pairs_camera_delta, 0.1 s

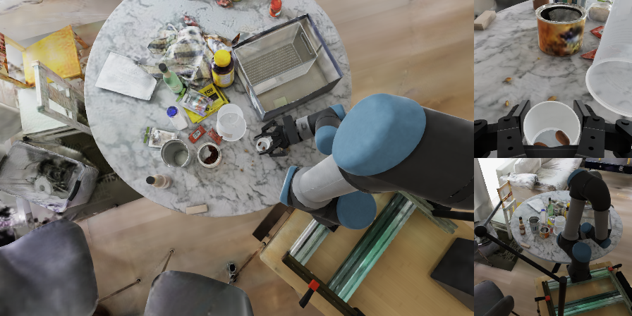R 84 -46 939, -83 30 46, -27 -95 13, 42. Camera 966, 0 -13 -99

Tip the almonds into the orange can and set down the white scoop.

position x=+0 y=+0 z=+0 rotation rx=+0.5 ry=-0.2 rz=+0.0 grip=-1
